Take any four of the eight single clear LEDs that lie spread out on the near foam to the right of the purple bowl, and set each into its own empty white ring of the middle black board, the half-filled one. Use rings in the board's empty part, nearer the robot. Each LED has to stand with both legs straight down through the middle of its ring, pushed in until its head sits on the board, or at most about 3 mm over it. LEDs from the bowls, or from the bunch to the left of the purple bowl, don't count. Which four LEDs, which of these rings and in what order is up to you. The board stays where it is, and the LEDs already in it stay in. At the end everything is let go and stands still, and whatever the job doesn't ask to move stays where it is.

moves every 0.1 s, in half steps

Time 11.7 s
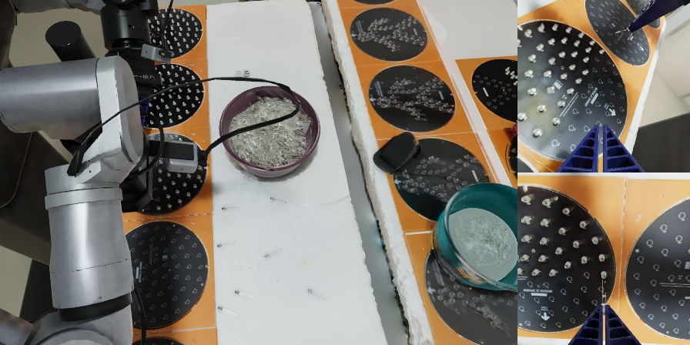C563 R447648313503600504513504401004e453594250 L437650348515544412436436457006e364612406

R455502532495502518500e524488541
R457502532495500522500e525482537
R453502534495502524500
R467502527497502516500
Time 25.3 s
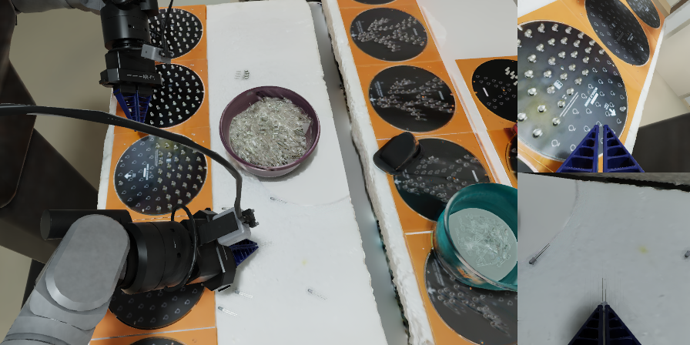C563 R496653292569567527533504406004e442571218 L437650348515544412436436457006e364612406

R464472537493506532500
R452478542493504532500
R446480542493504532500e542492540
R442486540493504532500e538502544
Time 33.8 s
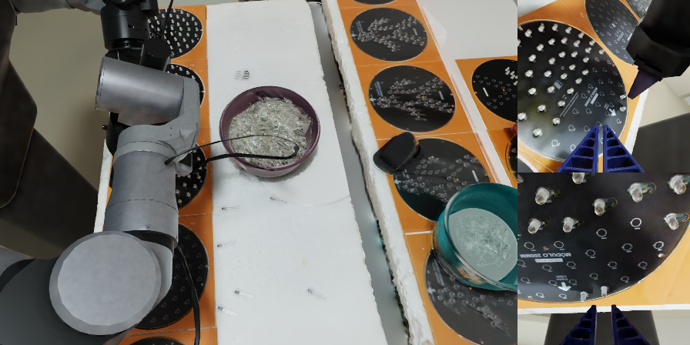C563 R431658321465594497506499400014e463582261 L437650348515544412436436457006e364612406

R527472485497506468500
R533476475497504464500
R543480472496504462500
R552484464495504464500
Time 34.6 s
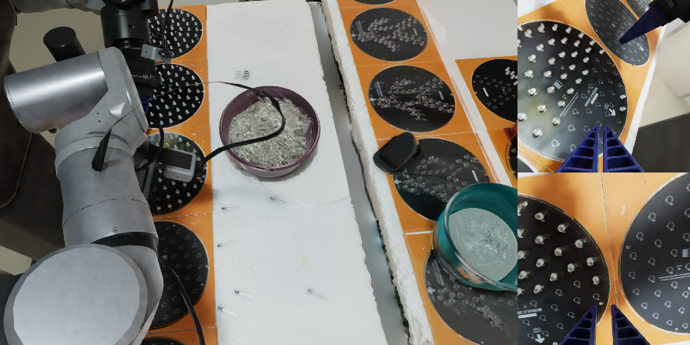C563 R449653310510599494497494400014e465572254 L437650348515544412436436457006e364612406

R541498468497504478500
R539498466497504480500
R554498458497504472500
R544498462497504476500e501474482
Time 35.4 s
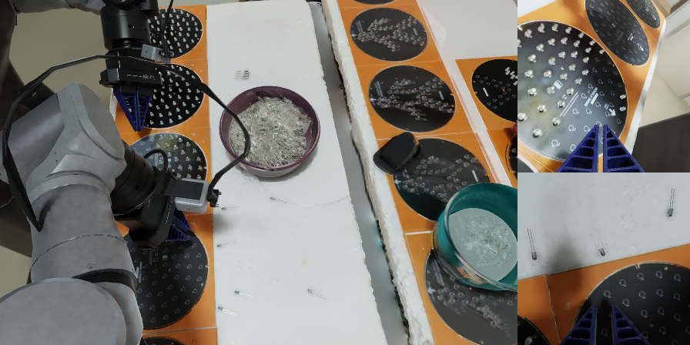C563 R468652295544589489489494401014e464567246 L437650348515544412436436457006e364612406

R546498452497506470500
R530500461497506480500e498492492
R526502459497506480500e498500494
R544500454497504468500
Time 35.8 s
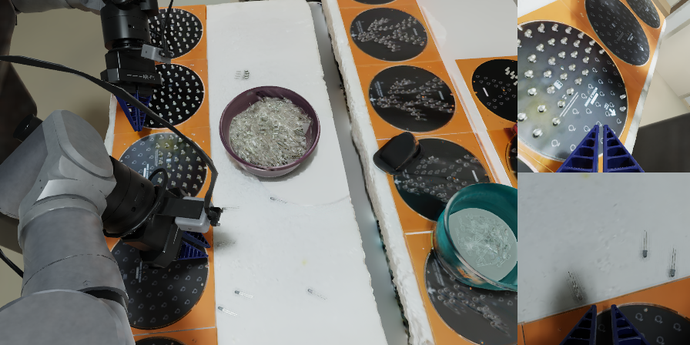C563 R477652287561578486484495401014e463568244 L437650348515544412436436457006e364612406

R536508445493506466500
R530510451493508468500
R515508471497506480500e477544483
R511510474497504480500e469554479
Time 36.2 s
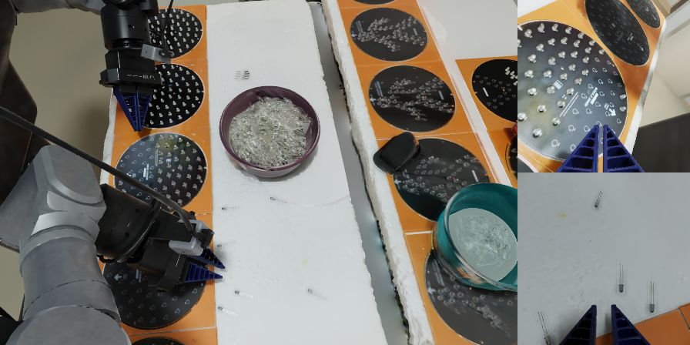C563 R483653279575563482480496402014e459576241 L437650348515544412436436457006e364612406

R513510473499506476500
R507514474497506480500
R507510482497506478500e365622428
R503510482495508476500e360624436
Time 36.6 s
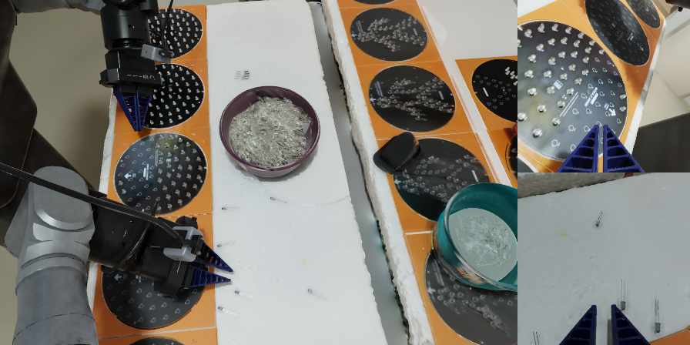C563 R486654278585550482479500402014e449589236 L437650348515544412436436457006e364612406

R498516462495514478500e393588466
R495516474496510488500
R502510494
R504510496e474514493
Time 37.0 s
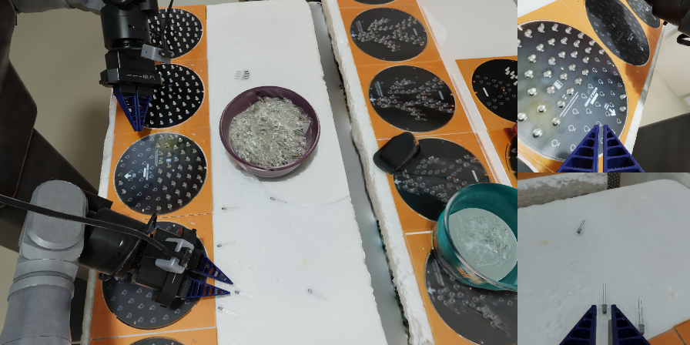C563 R486657274588542477474500403014e436599232 L437650348515544412436436457006e364612406

R504510498e466516489
R502512494
R502506496
hold
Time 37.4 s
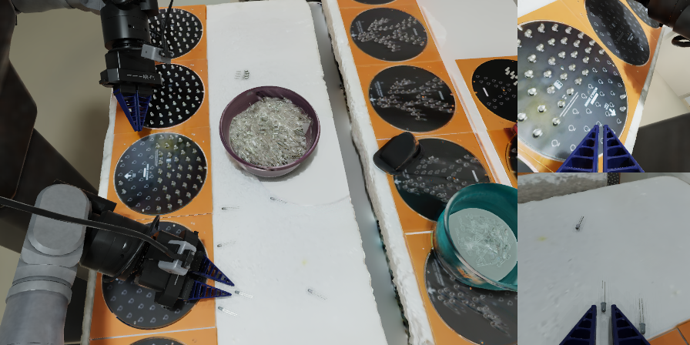C563 R487659274588542476474499403014e433601232 L437650348515544412436436457006e364612406

hold
hold
R506508498502504500500
R508516498502506500500
R508516498
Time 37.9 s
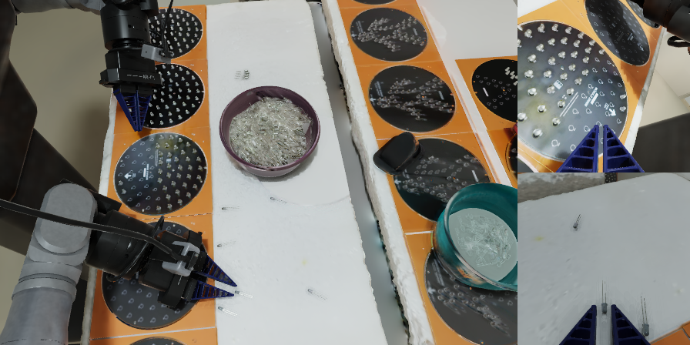C563 R488660274587542475472500404014e432602232 L437650348515544412436436457006e364612406

R506514498e468516495
R504510498e462516492
R498510494
R502504498500500500495
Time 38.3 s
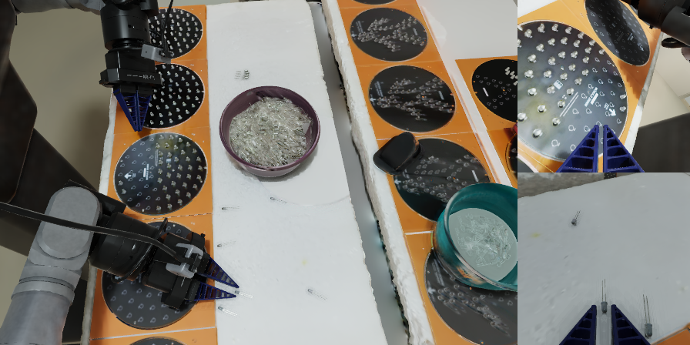C563 R488662273587542474472500404013e428604232 L437650348515544412436436457006e364612406

R500500500500500500495
R500500500500500500493
R500500500500500500494
R500500500500500500495
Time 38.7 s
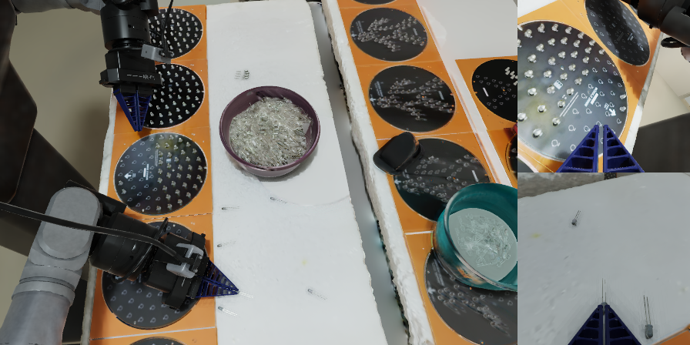C563 R489662273587542474472500404004e428604232 L437650348515544412436436457006e364612406

hold
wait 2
R500492500500500500504
R500484500
R502472498e476504489
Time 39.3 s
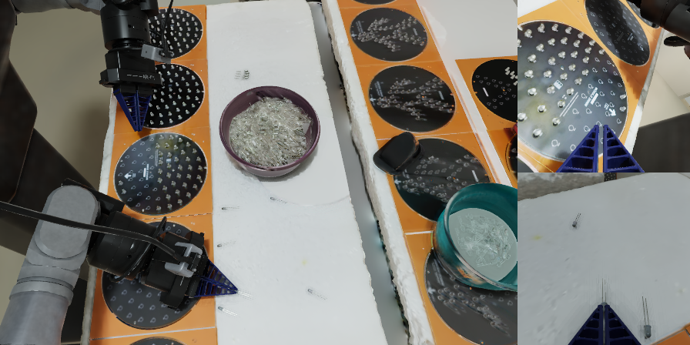C563 R488660273587542475472500404004e428604231 L437650348515544412436436457006e364612406

R502462498e469506487
R498478498
R500492500
hold
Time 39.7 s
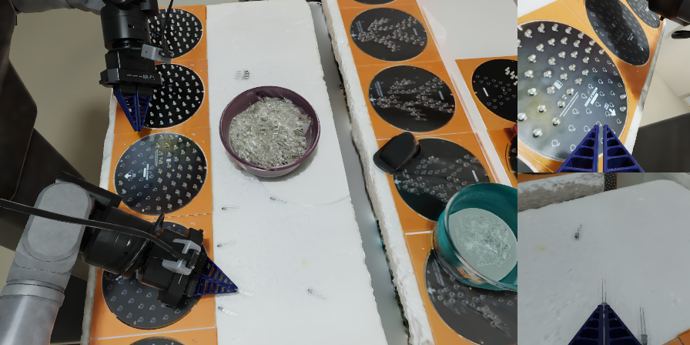C563 R488656273587542475472501404004e425604230 L437650348515544412436436457006e364612406

hold
R498490504501498516500
R496482510503494532500
R501470520507492532500
R497472524507494532500e512492498
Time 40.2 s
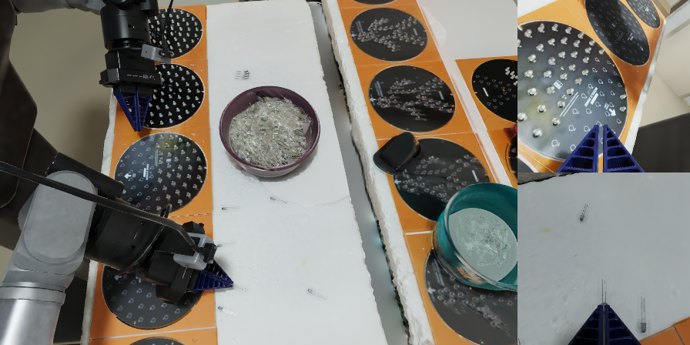C563 R487655275578559478475496403004e428601228 L437650348515544412436436457006e364612406

R491472530505494532500e514504513
R483476535507494534500
R480478543507494534500
R476480545505494532500
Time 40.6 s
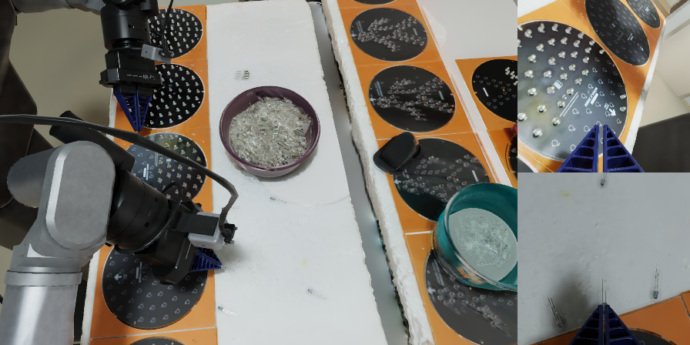C563 R480651284556581485482494402004e436598232 L437650348515544412436436457006e364612406

R470482549503492530500
R466484547501492532500
R460490548503492532500
R458494548505494528500
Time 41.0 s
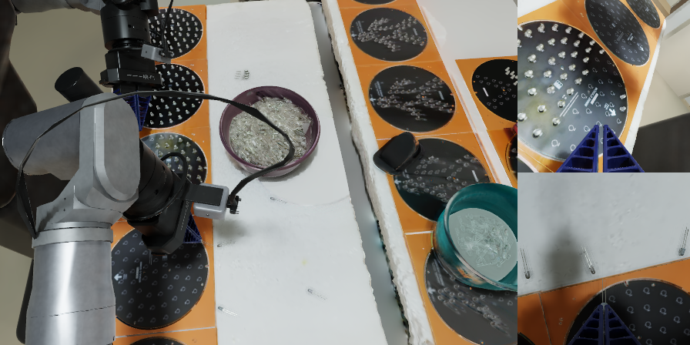C563 R471649294535593489490493401004e451589238 L437650348515544412436436457006e364612406

R471498533503498520500e529478523
R469498533501498520500e529476525
R454498536501494524500
R459498534503496520500
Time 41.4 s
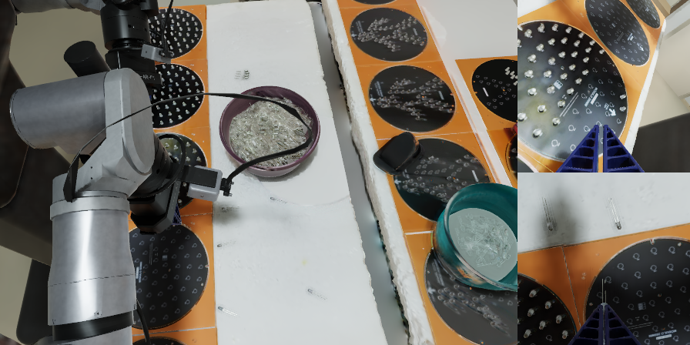C563 R462649301519598492494493400004e456586244 L437650348515544412436436457006e364612406

R457498532503496522500
R447500536503496526500e525476527
R457500532503496522500e527466523
R459498526501496522500
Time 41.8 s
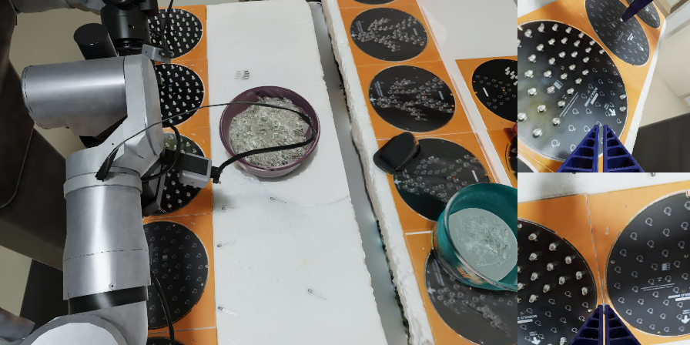C563 R451649308501600494498494400004e459584249 L437650348515544412436436457006e364612406

R445500532501494528500
R457500528503496520500
R465502523503498520500e515476515
R461502520501496524500e519468515
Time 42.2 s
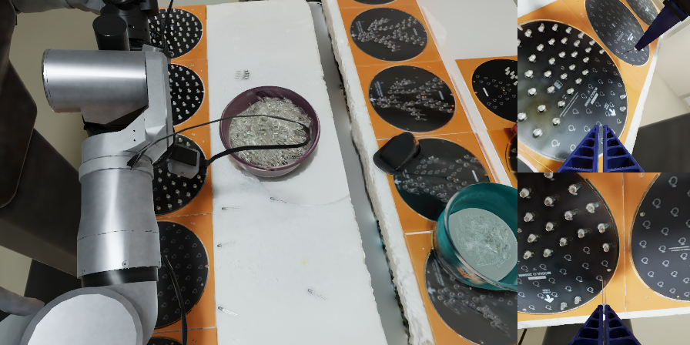C563 R441649314483599496503497400004e461583253 L437650348515544412436436457006e364612406

R473502515499496518500
R482502511502498512500
R484502509501498514500e508486506
R482502509501496518500e510484506
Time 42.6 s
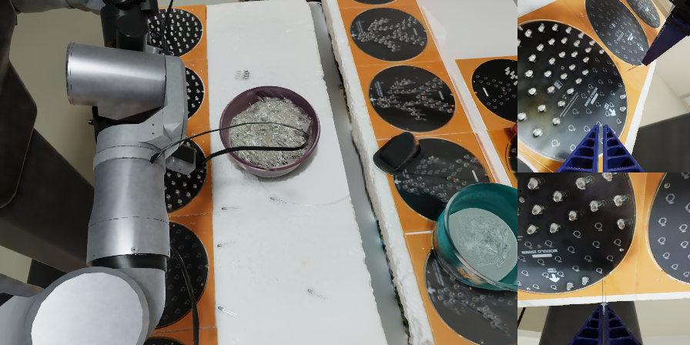C563 R436649316472596497506498400004e462581255 L437650348515544412436436457006e364612406

R490504506501498516500
R490504506501498514500
R492502506500500510500
R496506504
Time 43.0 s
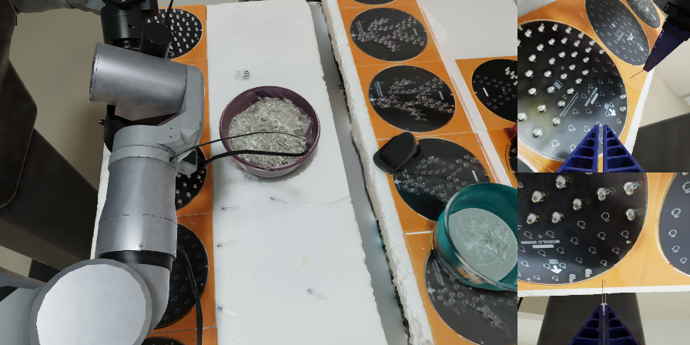C563 R434650317464593497507499400004e463581257 L437650348515544412436436457006e364612406

R500510500e506488500
R500514498e506486500
R504510496
R502506498
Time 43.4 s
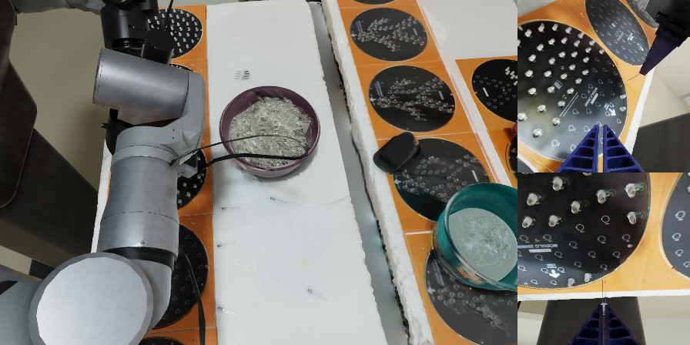C563 R434652317463593496507499400004e463580257 L437650348515544412436436457006e364612406

hold
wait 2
R502506500
R500510500
R498512500
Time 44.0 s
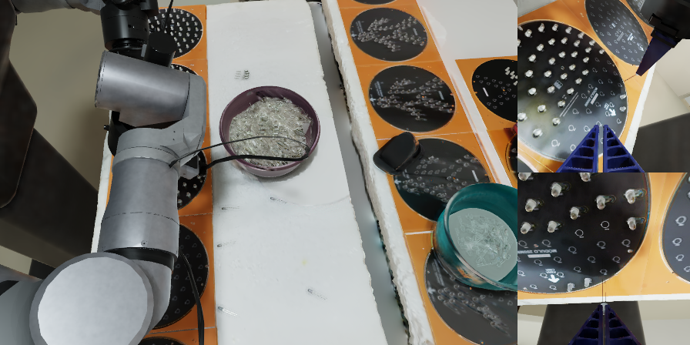C563 R434653317464593496507499400004e463580257 L437650348515544412436436457006e364612406

R498510500
R498510500
R498508500
R498506500
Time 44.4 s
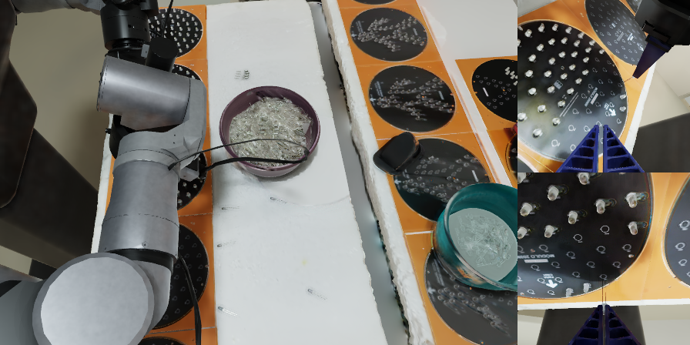C563 R434655317464593496507499400004e463581257 L437650348515544412436436457006e364612406

hold
hold
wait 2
R500502502
hold
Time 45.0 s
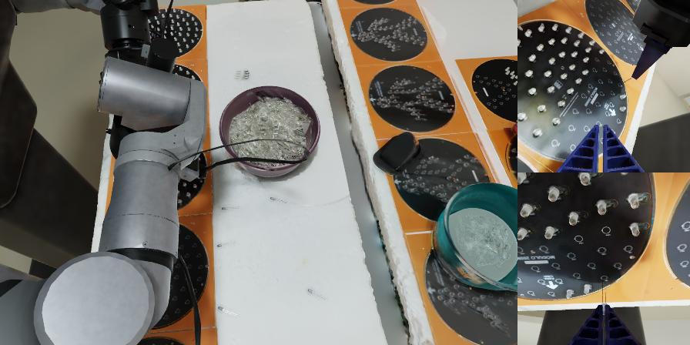C563 R434656317464593496507499400004e462582257 L437650348515544412436436457006e364612406

R500504500
R500506500
R500508500
R500508500
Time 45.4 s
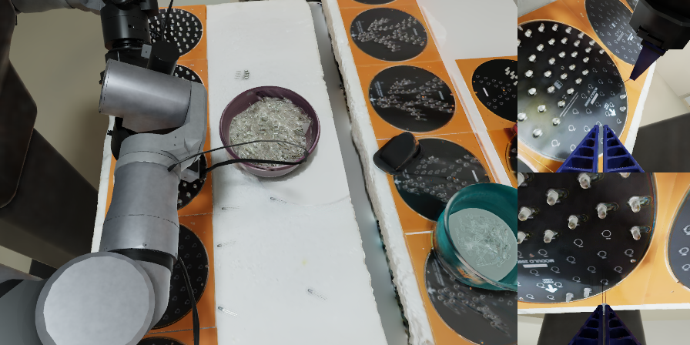C563 R434657317464593496507499400004e462582257 L437650348515544412436436457006e364612406

R500506500
hold
hold
hold
R500506500
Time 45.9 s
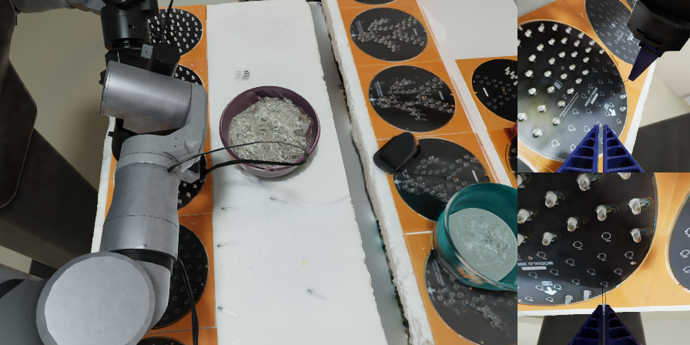C563 R434657317464593496507499400004e462582257 L437650348515544412436436457006e364612406

R500514500
R500516500
R500514500
R500512500
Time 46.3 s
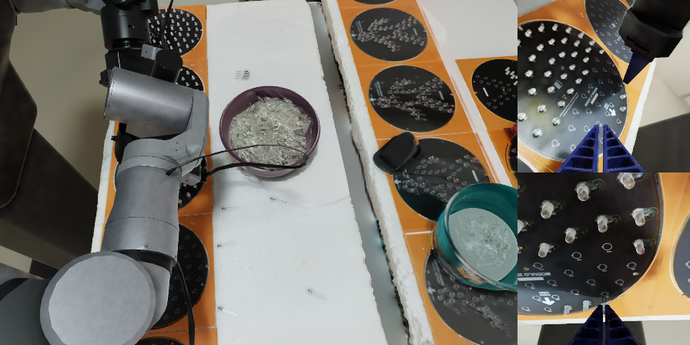C563 R434660317464593496507499400004e462584257 L437650348515544412436436457006e364612406

R500508500
R500510500
R500512500
R500508500
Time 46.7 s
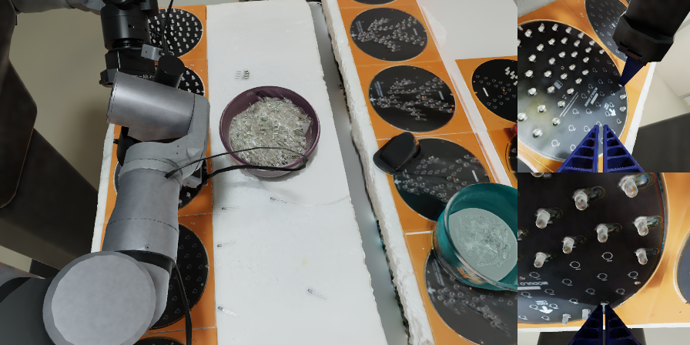C563 R434662317464593496507499400004e461585258 L437650348515544412436436457006e364612406

hold
hold
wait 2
R500500500502500500514
R500500500502500500510
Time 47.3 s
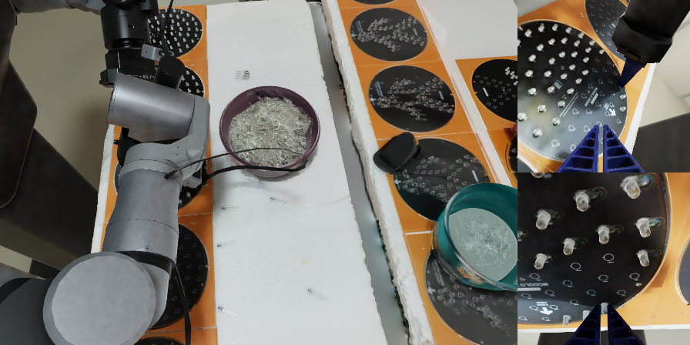C563 R434663317463593497507500400011e461585258 L437650348515544412436436457006e364612406

R500498498500500500506
hold
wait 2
R500480500
R500462500
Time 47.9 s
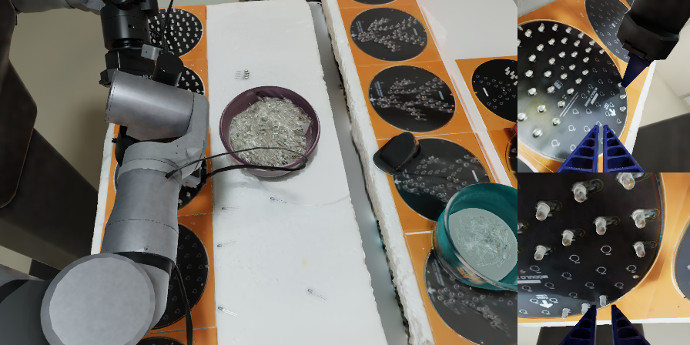C563 R434660317463593497507499400014e461583256 L437650348515544412436436457006e364612406

R517464483499502482500
R532474461495506468500
R534480447495506470500
R536486443497504474500
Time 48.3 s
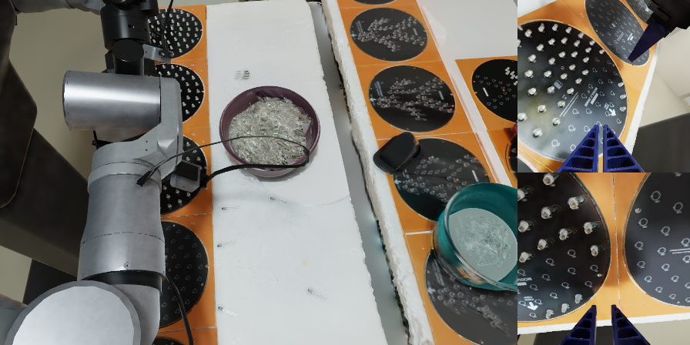C563 R439655311480598496502496400014e462577251 L437650348515544412436436457006e364612406

R536490445497504476500
R536492445495504478500
R540492444495504478500
R542494442497506476500
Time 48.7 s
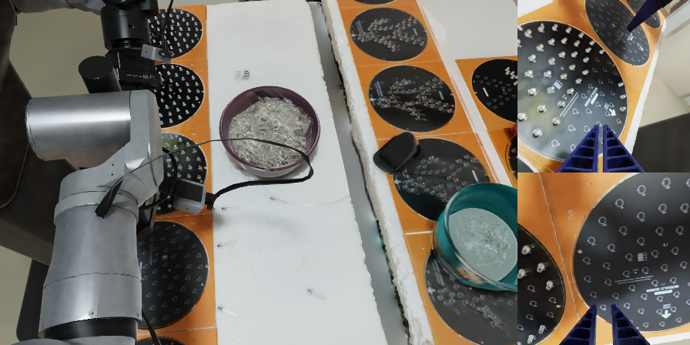C563 R450653298500600493497493400014e460571240 L437650348515544412436436457006e364612406

R524496463499504486500
R521500465497502486500
R538502454497504478500
R538502444495506478500
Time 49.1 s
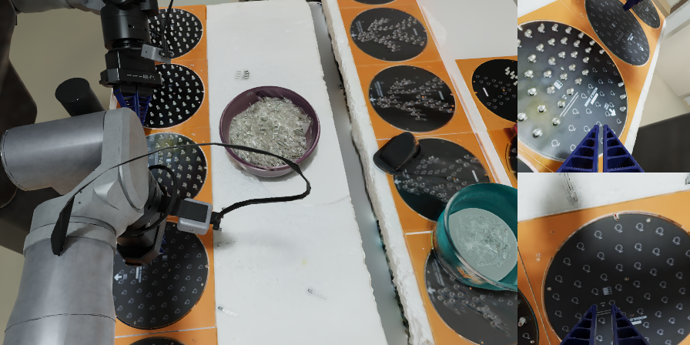C563 R457653289514599491493492401014e457568233 L437650348515544412436436457006e364612406

R538500446495506476500
R542500444495506472500
R530502457497506480500
R528502459495506478500
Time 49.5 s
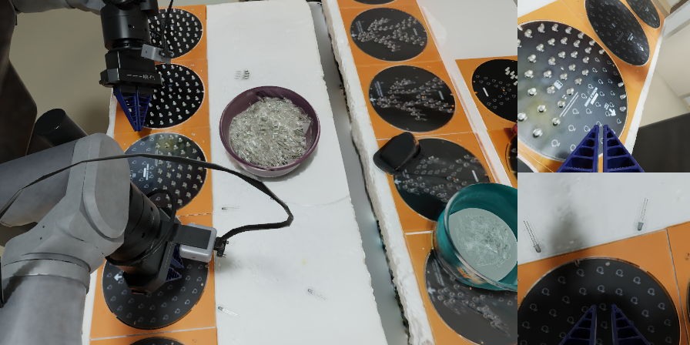C563 R467652279532594487486491401014e453567226 L437650348515544412436436457006e364612406

R540500456495508468500
R532502457493510468500
R525504465493510468500
R519506477493508468500
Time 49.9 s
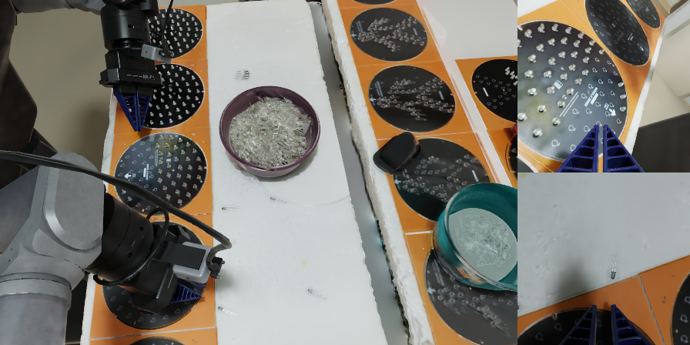C563 R475651271555581481477492403014e450571225 L437650348515544412436436457006e364612406

R513506479493508468500
R509510484493508466500
R505514486493508468500
R502520492499504474500
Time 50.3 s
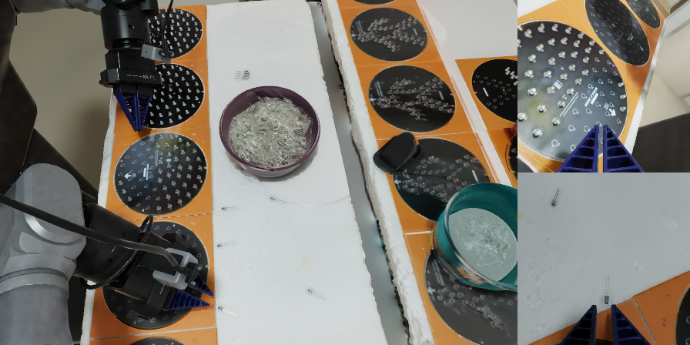C563 R479653269572564475470497405014e446583229 L437650348515544412436436457006e364612406

R498512494495504482500
R494514492491510478500e311652474
R493516474491520468500e336622499
R485526467491520472500e397572518
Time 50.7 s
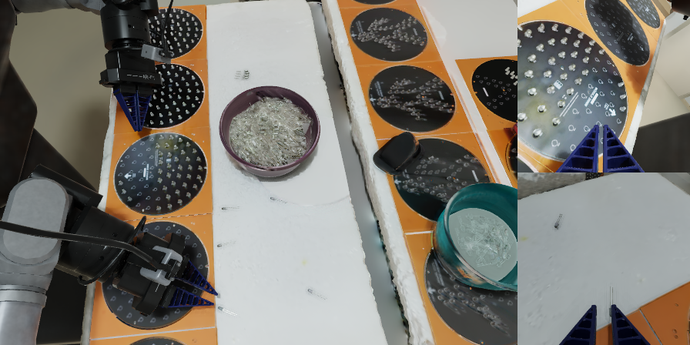C563 R480654269583547469465500406014e424603227 L437650348515544412436436457006e364612406

R488524488495508482500
R498516496496502492500
R500514498e466514503
R504512498e458514500
